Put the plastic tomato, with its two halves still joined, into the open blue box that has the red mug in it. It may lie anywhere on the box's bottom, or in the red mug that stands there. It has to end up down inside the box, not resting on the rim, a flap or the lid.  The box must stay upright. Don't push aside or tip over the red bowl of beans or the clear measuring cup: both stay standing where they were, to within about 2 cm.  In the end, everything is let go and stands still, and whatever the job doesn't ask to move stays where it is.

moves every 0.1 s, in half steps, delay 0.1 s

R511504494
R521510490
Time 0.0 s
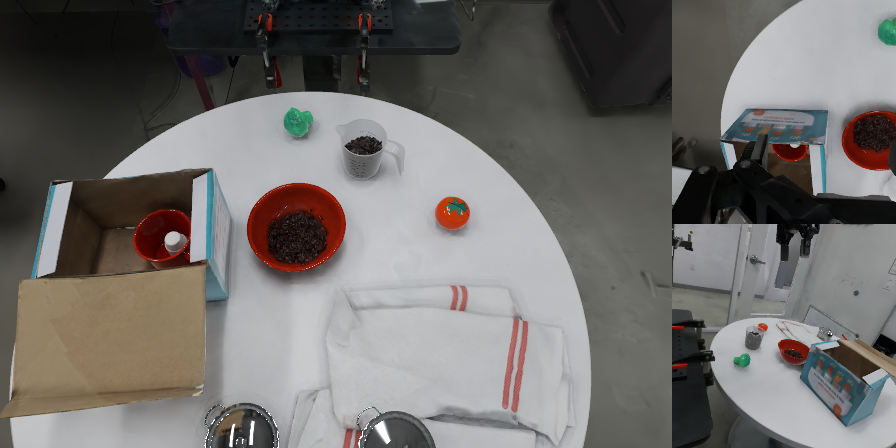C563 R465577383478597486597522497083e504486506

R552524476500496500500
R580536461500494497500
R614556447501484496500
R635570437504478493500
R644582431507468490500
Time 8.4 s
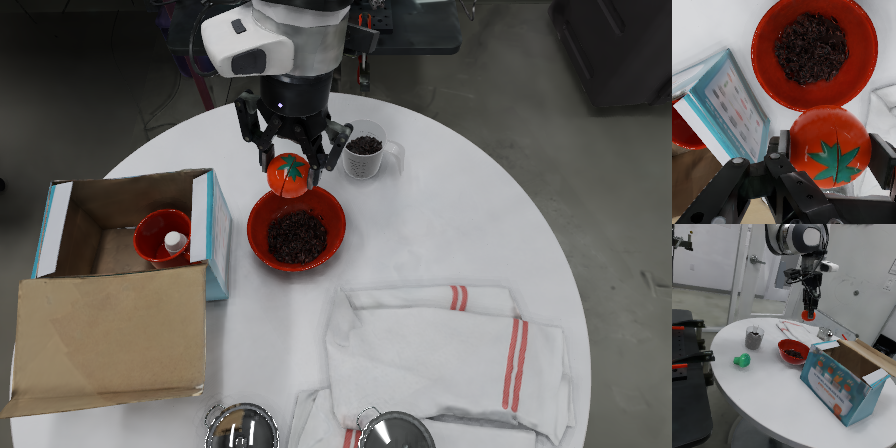C563 R488621330485597480590505457054e503491436

R334480468490578510490
R330494461494568509490
R327506458499560510490
R332518457501546507490
R337524457503534506490
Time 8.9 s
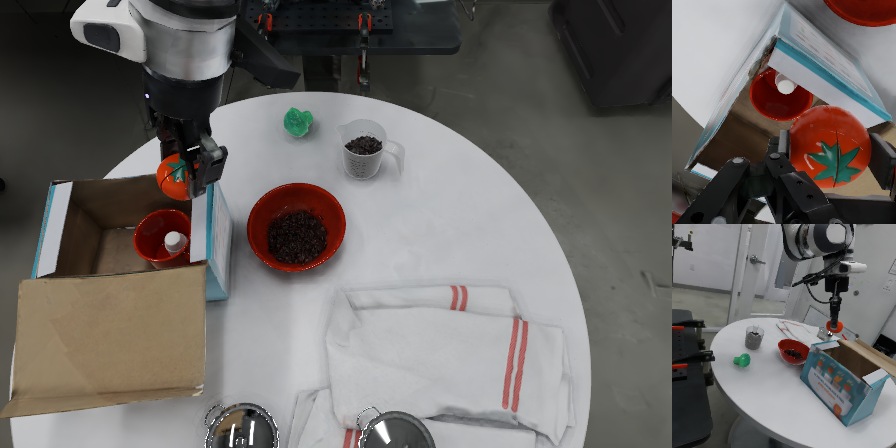C563 R455618326472594482561503421054e499494432

R363528460504522501490
R385530462506512500490
R423526469506504497490
R453522473507500496490
R482514479506498494490
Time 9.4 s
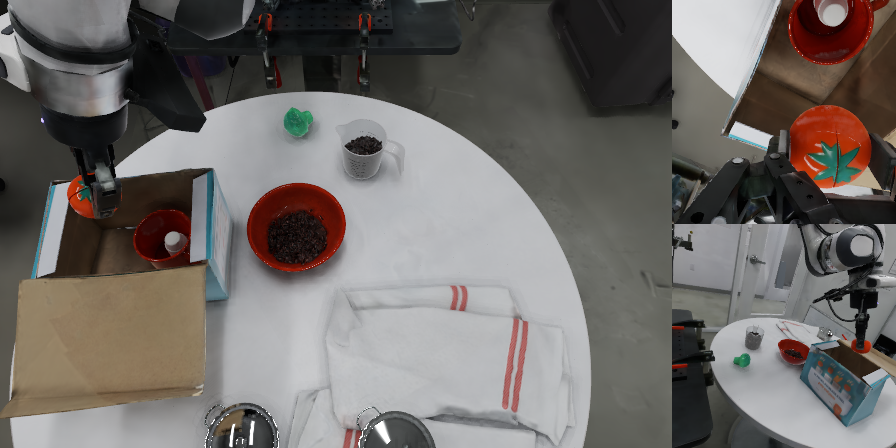C563 R430621322466593485550505413054e494501422

R497508483506496494490
R506506489506496494490
R508504491504496493490
R507504493506498491490
R506504494506498491490
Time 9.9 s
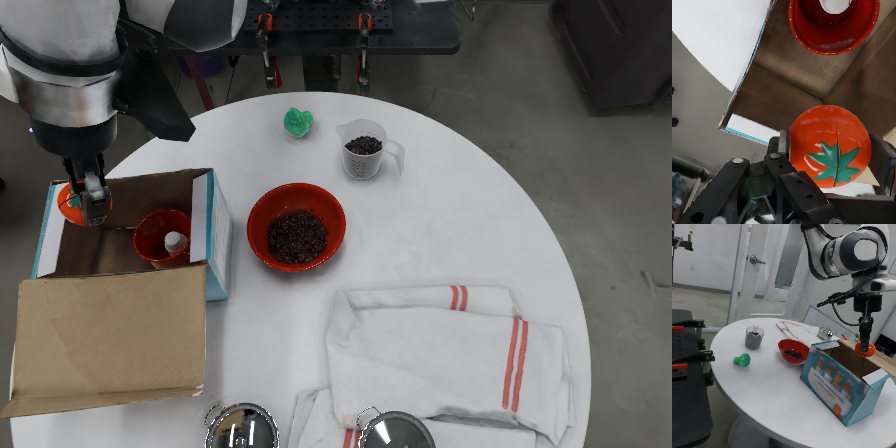C563 R428622320465593485550505413054e493503420

R503504494506498494490
R501502496
R500504497
hold
hold
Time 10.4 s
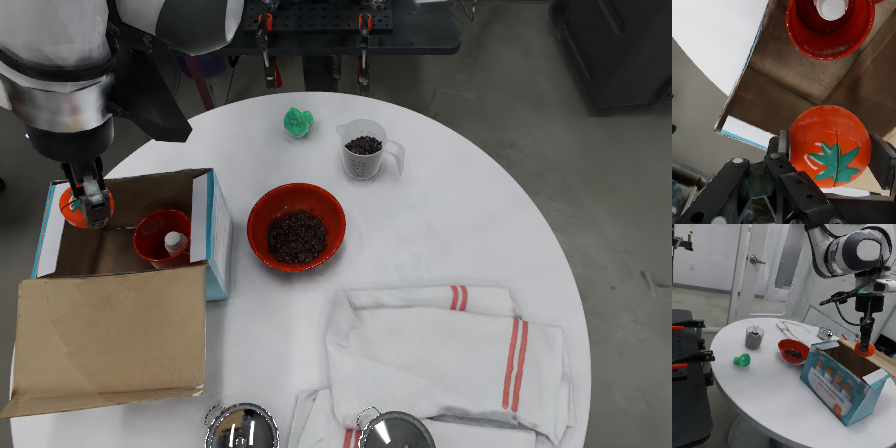C563 R429623319468594487551505414054e492504420

hold
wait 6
R496510499499498501490
R490520496499498504490
R480550492496494507490
R472578486494490511490
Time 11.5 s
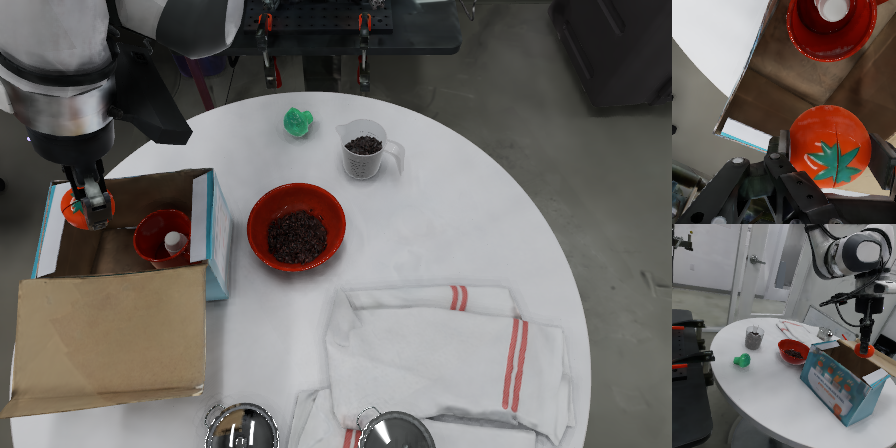C563 R428624319468594488551506414054e492505418

R467596482494488511490
R466602480496488510490
R467594479497490508490
R472582475497492506490
R476570476497492503490
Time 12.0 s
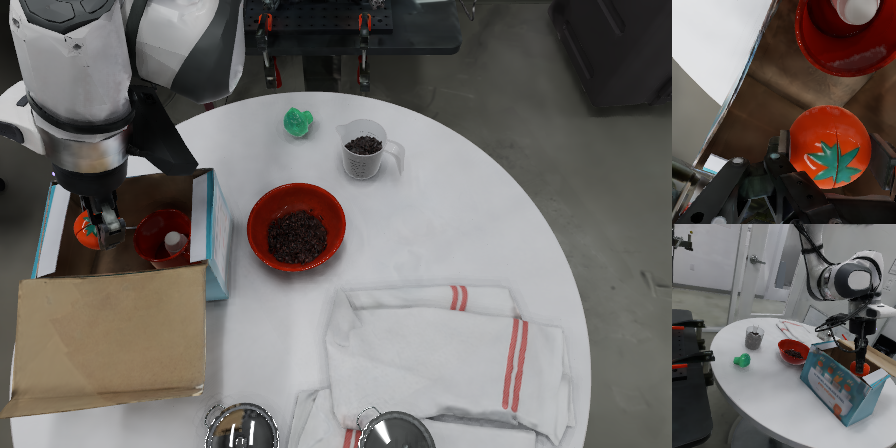C563 R424640319465593486554508416054e490514411

R482562476499494499490
R484558479499494496490
R487554482499496493490
R490552484500496492490
R491550486501496490490
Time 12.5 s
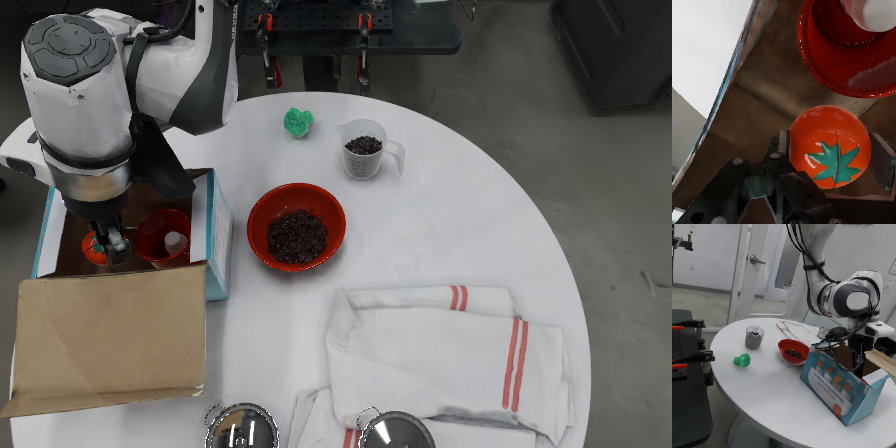C563 R421652318468594487556508417054e485522407

R496550490503498489490
R499548493504498487490
R500544497506498486490
R501542499507498484490
R503540500507500484490
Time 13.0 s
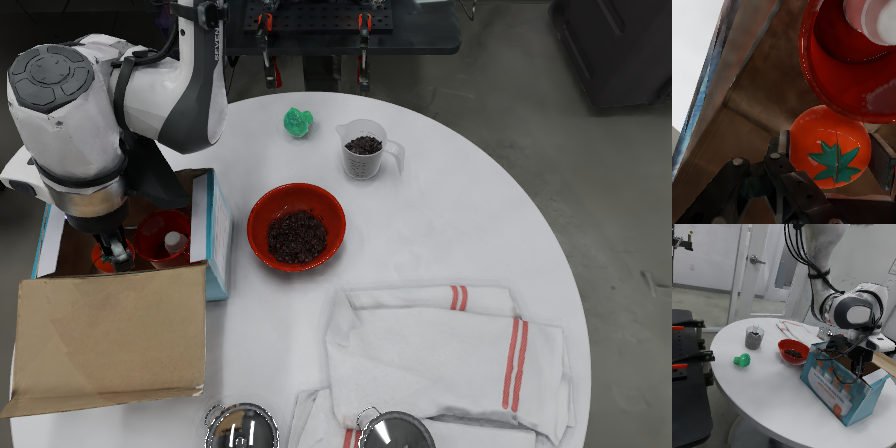C563 R420660318476597490557505418054e479527406

R503538500507500484490
R503532497506500489490
R503526497504498490490
R503518494503498494490
R503512494
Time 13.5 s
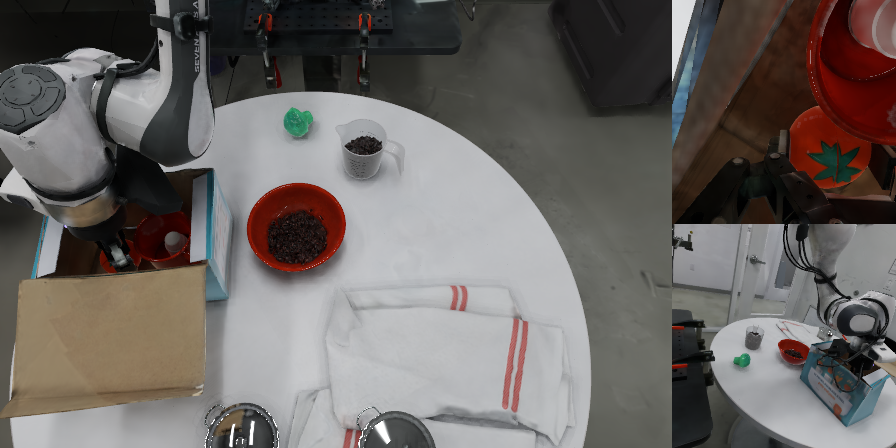C563 R421665319484599494557504418054e474531406

R501508496
R501508496
R503506497
R501506499
R501504499
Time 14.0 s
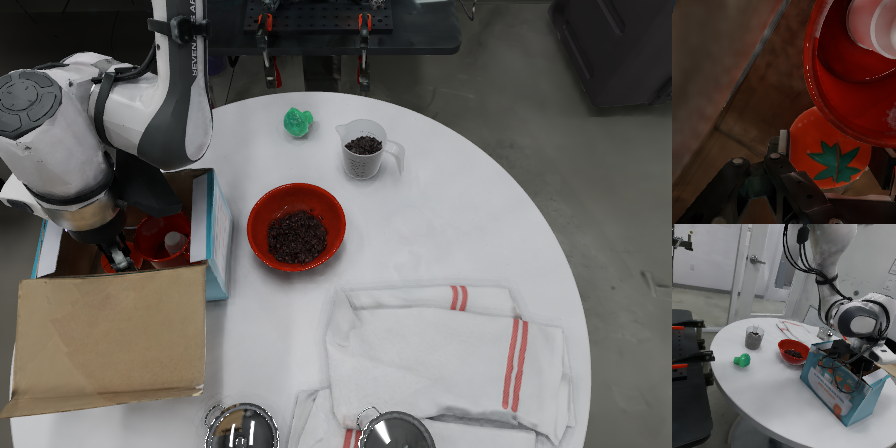C563 R421666319485599494557504418054e473532405

hold
hold
hold
hold
R500500500500500500514
R500500500500500500513
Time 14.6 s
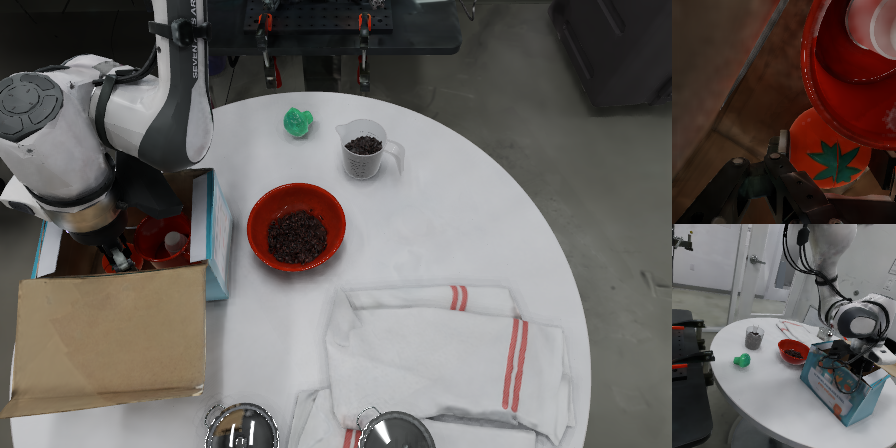C563 R421667318485599494558504418054e473533405

R500500500500500500513
R500500500500500500508
hold
hold
hold
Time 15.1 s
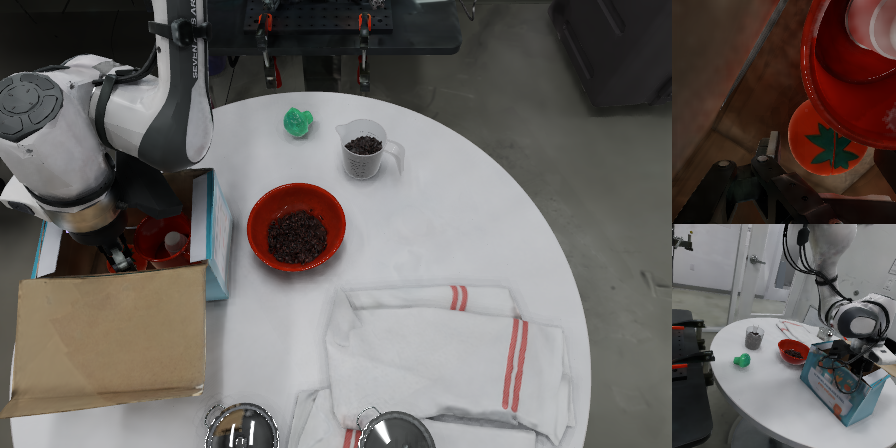C563 R421667318485599494558504418067e473532405

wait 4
R503490503499498501500
R507482504499494504500
R513468507497492508500
R518456513497488511500
R521440515494486514500
R523430520494484517500
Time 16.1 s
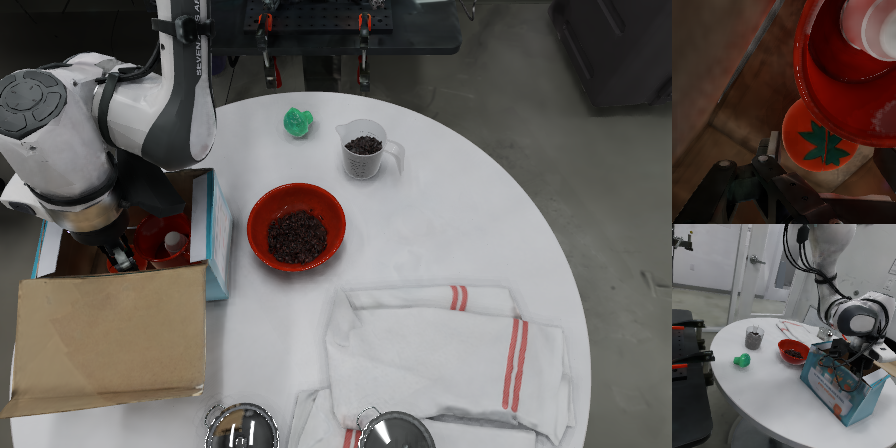C563 R422665317484598493560504420066e474531406

R524420524493482518500
R526414525493482518500
R530404530493482518500
R534394531492480517500
R540378534490480516500
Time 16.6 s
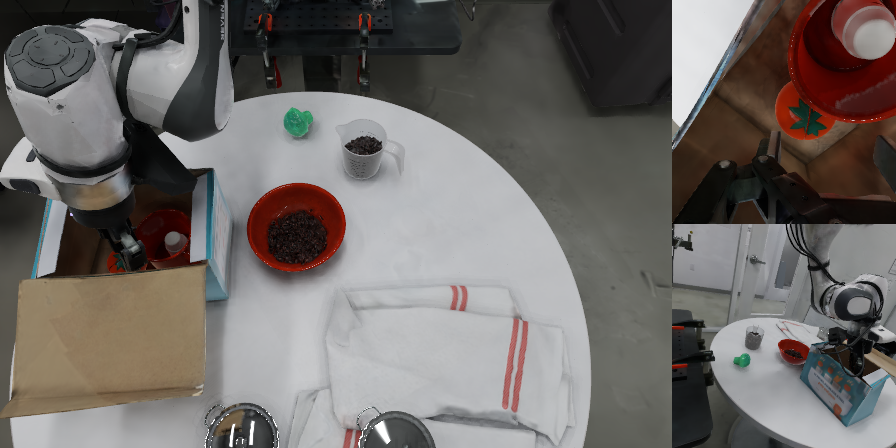C563 R426653317476596487568507427066e480521409

R547364538490480513500
R547364535492484511516
R545370534492486509516
R538400532494490506514
R528428534496494504506
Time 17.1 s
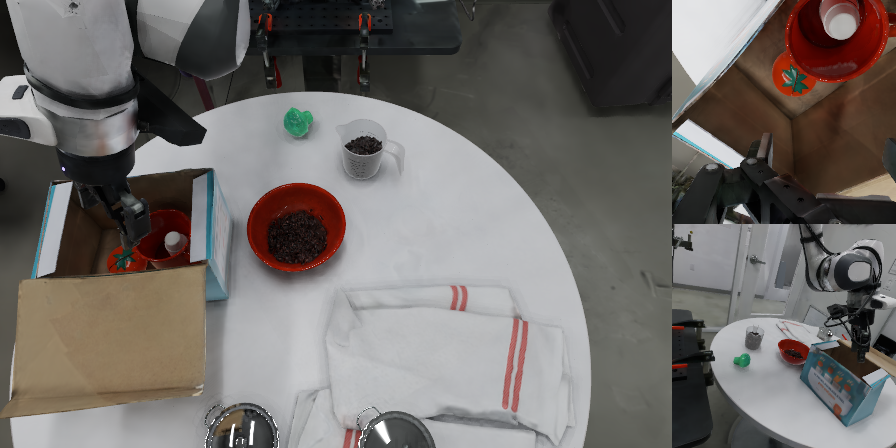C563 R432631317472594480575508434080e487507417

R520460534
R511480531
R509490528
R507492524
R507490521
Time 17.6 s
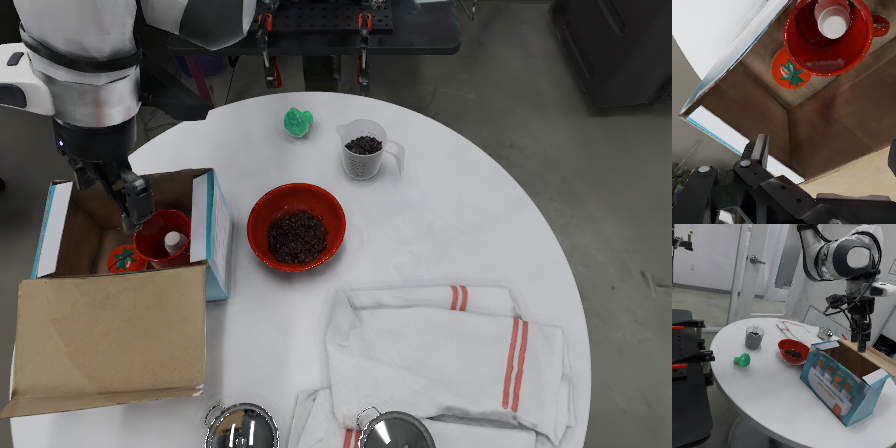C563 R434626319472593478576508435083e489502422

R507488518
R507488516
R506490511
R503494506
hold
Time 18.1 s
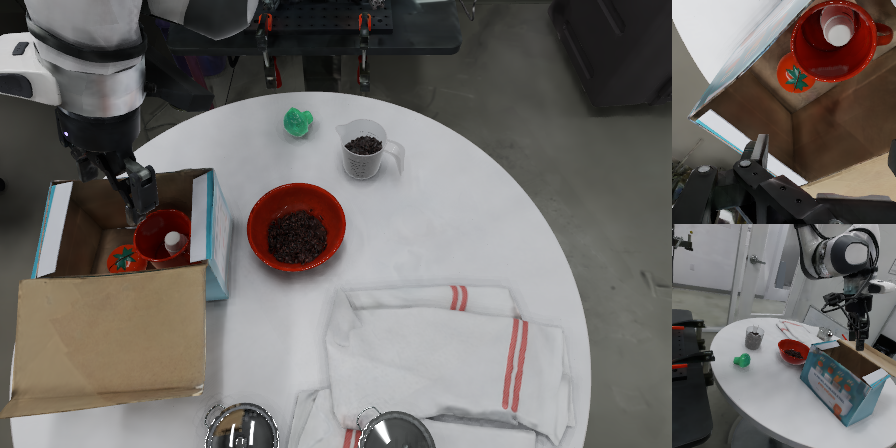C563 R435624321471593479576509436083e490500424

R499502496
R497504494
R499504493
R497502494
R499504496
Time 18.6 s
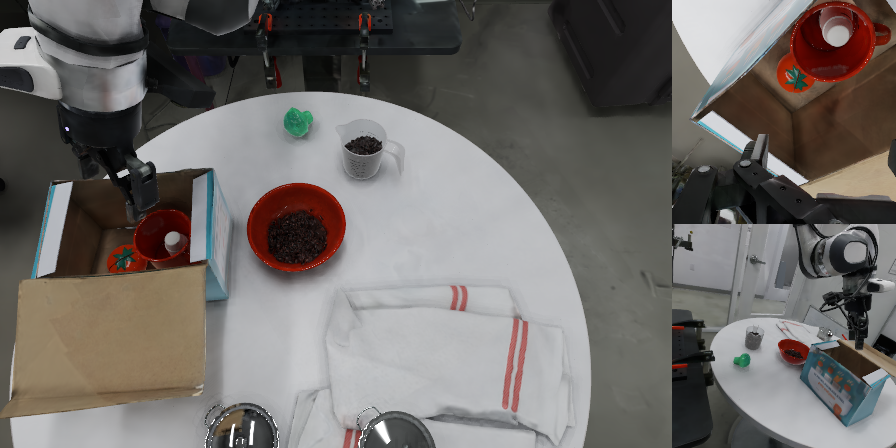C563 R435624322471593478576508435083e490500424

R499504496
R499504496
R499504496
R499504496
R499504496
R499502496
R499502496
R497500494
R497498494
R499498496
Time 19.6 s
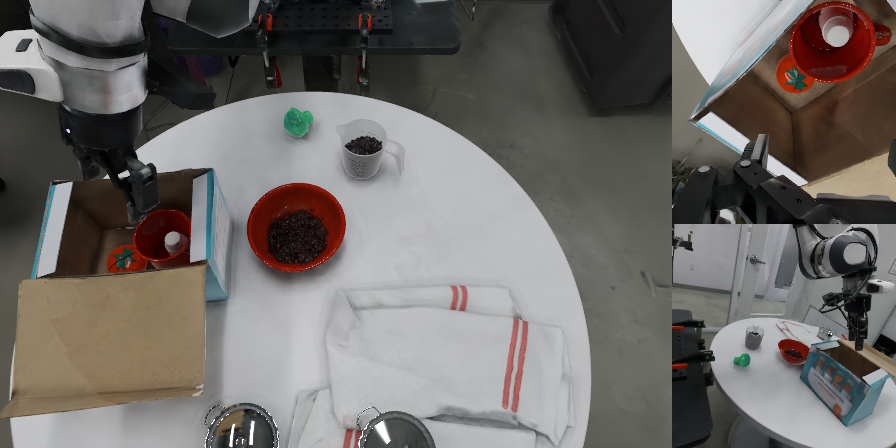C563 R435624321471593478576508435083e490500424

hold
hold
hold
hold
hold
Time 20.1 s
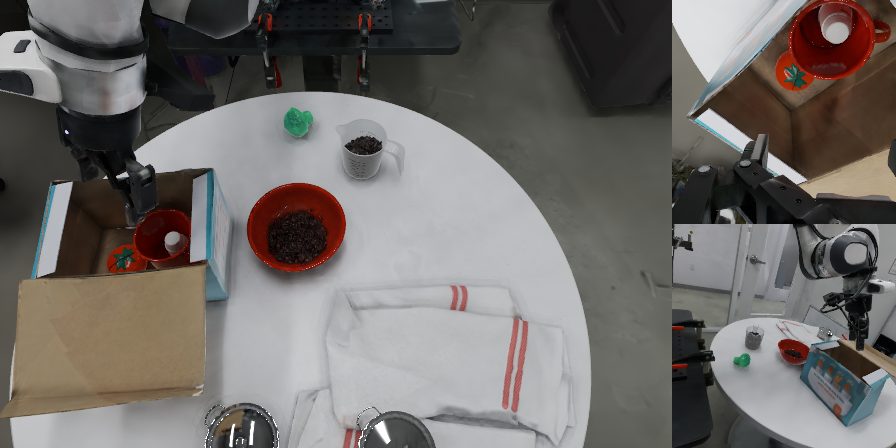C563 R435624321471593477576508435083e490500424

done
